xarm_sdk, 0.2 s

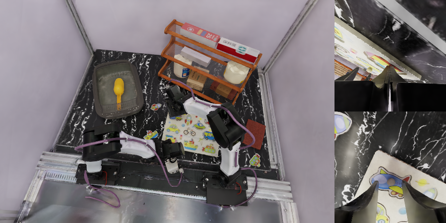R 343 -51 30, 44 18 -88, 37 -93 0, 34. L 174 -29 15, 43 -26 -87, -36 83 -42, 0. Camera -165 -34 975, 48 3 -88, 6 -100 1
right.set_servo_cartesian([342.5, -51.2, 30.4, -179.7, -28.2, 21.4])
right.set_gripper_position(342)
left.set_servo_cartesian([174.5, -28.5, 14.6, -153.9, 15.3, -149.3])
left.set_gripper_position(0)

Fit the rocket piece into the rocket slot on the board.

right.set_servo_cartesian([342.2, -51.4, 34.3, -179.7, -28.1, 21.4])
right.set_gripper_position(347)
left.set_servo_cartesian([162.1, -11.9, -6.9, -158.6, 12.8, -150.4])
